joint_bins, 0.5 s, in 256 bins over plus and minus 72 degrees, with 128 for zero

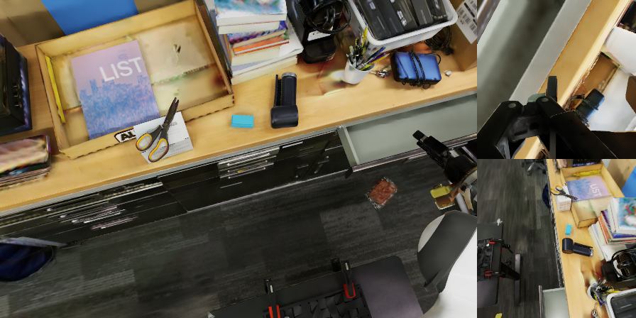R joints -25 29 -32 -124 101 106 -82, 505 -362 372, 87 29 -38, 20 51 84, 62. Camera 268 210 1340, 29 -6 -95, -23 -97 0

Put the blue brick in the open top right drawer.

159 99 138 121 89 185 131 203
